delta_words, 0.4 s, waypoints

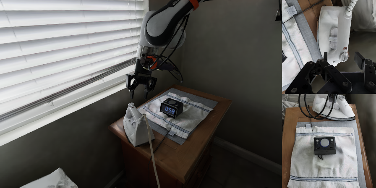R -26 311 551, -24 95 -22, -86 -31 -40, 64. Camera 479, -2 47 88, 100 5 0

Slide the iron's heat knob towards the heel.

R left 16 down 1 near 7 tipnear 2 cw 2 close 1
